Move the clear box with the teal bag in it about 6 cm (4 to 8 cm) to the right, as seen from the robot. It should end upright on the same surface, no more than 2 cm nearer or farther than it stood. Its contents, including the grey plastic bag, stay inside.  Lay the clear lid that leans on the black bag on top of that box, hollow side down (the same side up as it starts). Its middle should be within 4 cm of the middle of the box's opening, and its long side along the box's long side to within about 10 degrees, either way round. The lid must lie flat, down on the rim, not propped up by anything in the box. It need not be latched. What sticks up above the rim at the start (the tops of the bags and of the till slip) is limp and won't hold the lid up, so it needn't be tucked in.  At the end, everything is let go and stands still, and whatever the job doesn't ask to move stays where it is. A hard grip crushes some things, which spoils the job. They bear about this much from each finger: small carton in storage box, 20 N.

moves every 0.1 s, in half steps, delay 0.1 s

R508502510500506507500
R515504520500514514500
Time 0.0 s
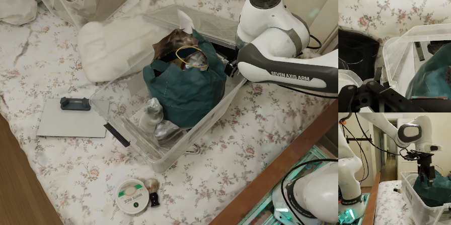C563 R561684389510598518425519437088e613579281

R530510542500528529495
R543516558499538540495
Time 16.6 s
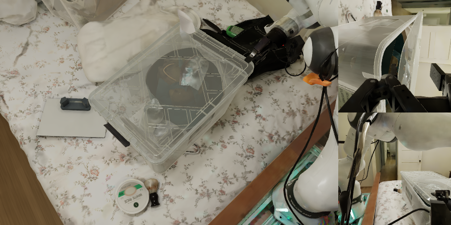C563 R570695400426530440477405480051e604609346

R509526504521494487500
R517530514516494491500
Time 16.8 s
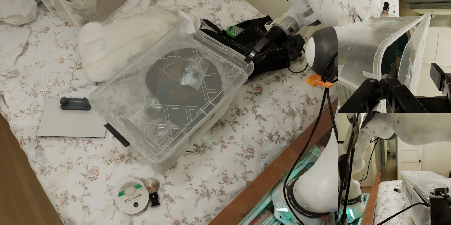C563 R570695400427535441474406477051e603606344

R521536519514494493500
R523542523514494493500
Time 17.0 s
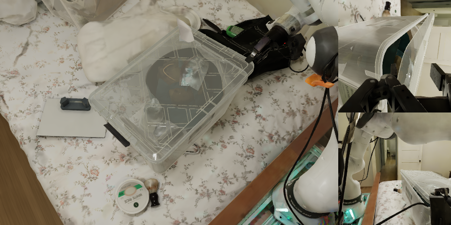C563 R571695400427536442473407476051e603606344

R520554523514492493500
R517566521513490495500
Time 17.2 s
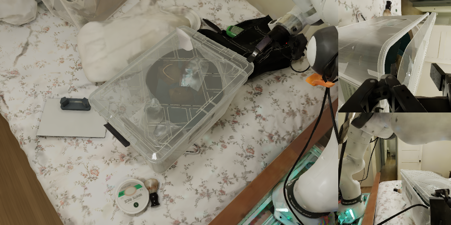C563 R572695401427536443472407476051e604606345

R511576519513490495500
R508582517513490495500
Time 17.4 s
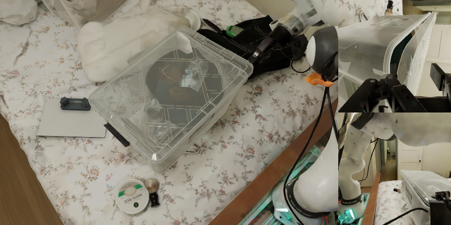C563 R574697402426537443472407476051e604608346

R515574527513490495500
R521564536513490495500
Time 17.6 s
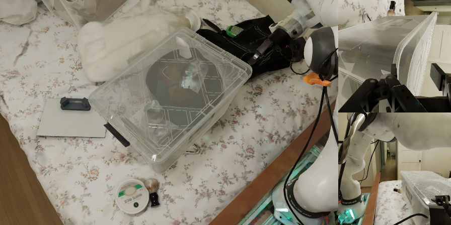C563 R575701402427537443472407476051e604610347

R530540549513490495500
R534522554512490496500
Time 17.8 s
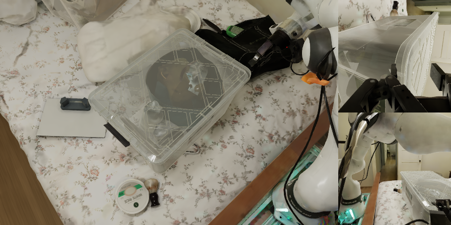C563 R577704404427537443471407476051e605612349

R524516540511488495500
R511520527509488497500
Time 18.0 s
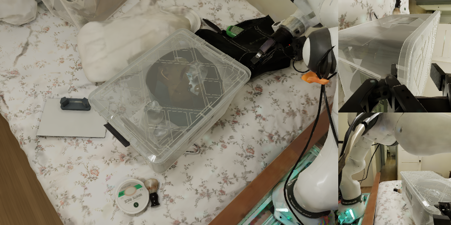C563 R580703408426538444471408475051e606614350

R498526513508488496500
R491530506506488494500
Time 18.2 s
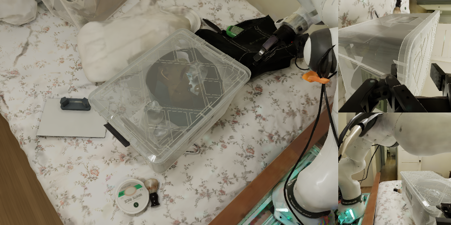C563 R582702409426539445472408474051e607615351

R491532503506488494500
R492530504506488494500
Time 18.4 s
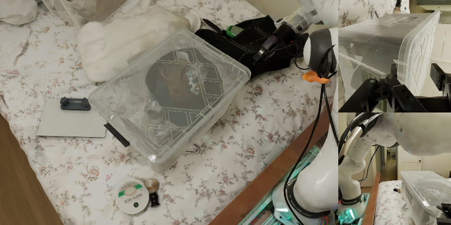C563 R581702409427539444472408474051e607615351

R494528506506490494500
R497522505505494496500
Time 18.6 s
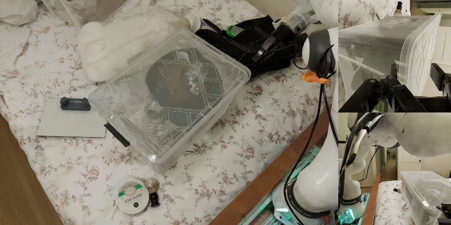C563 R581703409428539442472408473051e607616352

R499516504507496497500
R501510503
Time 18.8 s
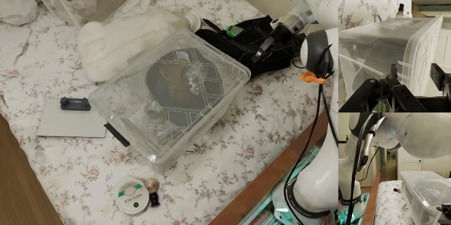C563 R580705410430540441471408472051e607617353

R501504503
hold
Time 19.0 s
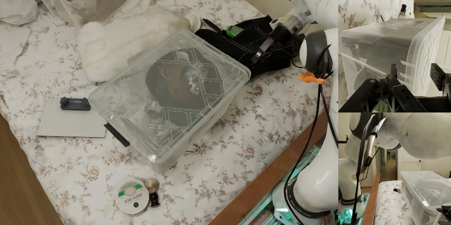C563 R580706410430541441471409470051e606617353

hold
hold
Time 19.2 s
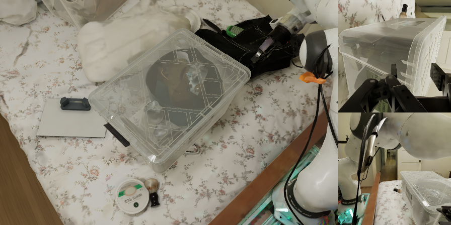C563 R580706410430542441471409470051e606617353

R499496497
R499496497
R499496497
R499496497
R499496497
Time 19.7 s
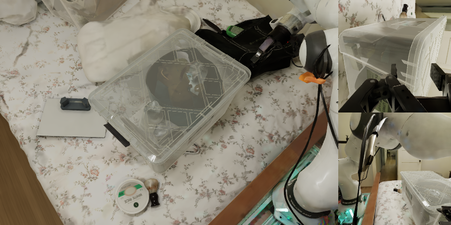C563 R580706410431542442471409469051e606617353

R499496497
R499496497
R499498497
R498498496
R498500496
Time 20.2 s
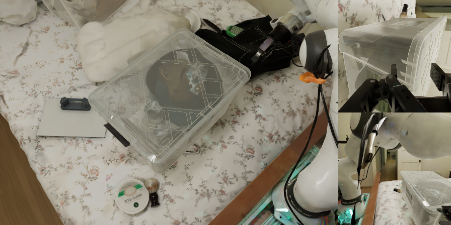C563 R581706410431542442471409469051e606617353

hold
hold
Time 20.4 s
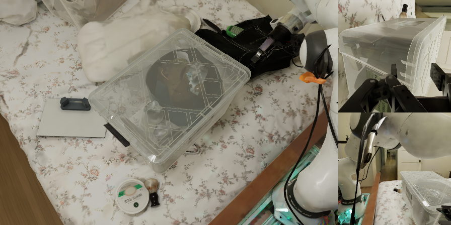C563 R580706410430542442471409469051e606617353

hold
hold
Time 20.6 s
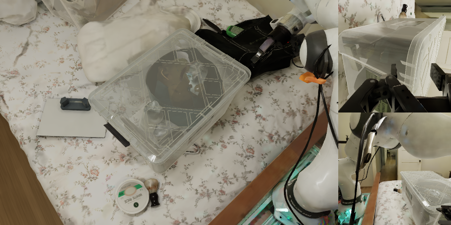C563 R580706410430542442471409470051e606617352

hold
R497474505
R493448507498502499500
R482414505499508494500
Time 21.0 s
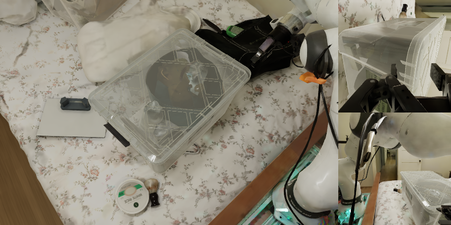C563 R580705410430542442471409469051e606616352

R471388500497512491500
R435390468495524479500
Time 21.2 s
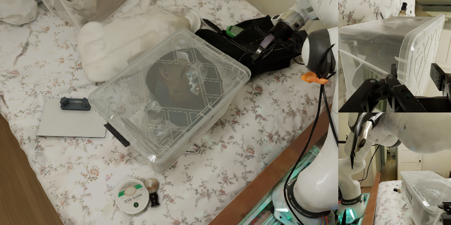C563 R579700411430544443470410468051e606613350

R403404437494536469500
R369434407492546461500
